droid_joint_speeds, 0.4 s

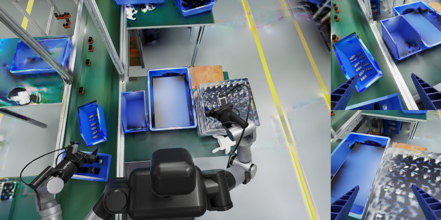R joints -18 -46 -27 -131 -59 90 -82, 442 -320 315, 78 22 -58, 26 -96 -1, 103. L joints 65 50 70 -130 126 53 136, 242 418 320, 75 -31 -58, -37 -93 1, 103. Camera 75 -1 1278, 34 -2 -94, -7 -100 0

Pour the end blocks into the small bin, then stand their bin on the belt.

[0.00, 0.00, 0.00, 0.00, 0.00, 0.00, 0.00, 0.00, -0.13, 0.07, -0.08, 0.07, -0.06, 0.05, -0.24, 0.00]
